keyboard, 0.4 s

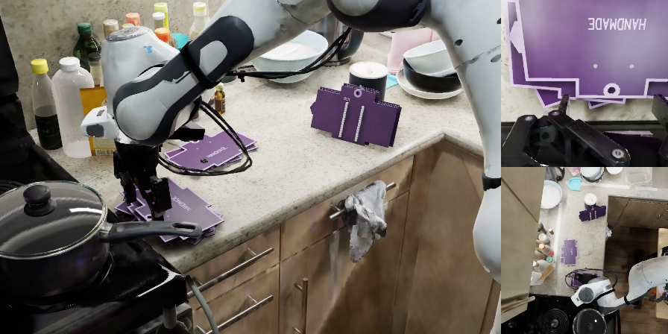R -194 726 987, -1 100 -1, 63 0 -78, 88. Camera 764, 0 54 84, 100 0 0

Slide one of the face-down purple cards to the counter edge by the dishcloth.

> x1
